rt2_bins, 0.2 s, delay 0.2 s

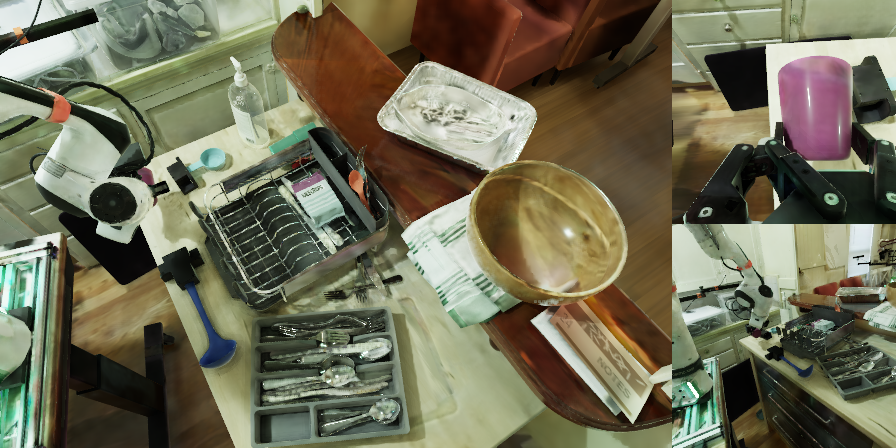R 338 272 104, -13 63 -76, 98 20 0, 62. Camera 636 -406 960, 13 49 -86, 97 -25 1

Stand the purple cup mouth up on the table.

0 128 128 122 129 129 128 190
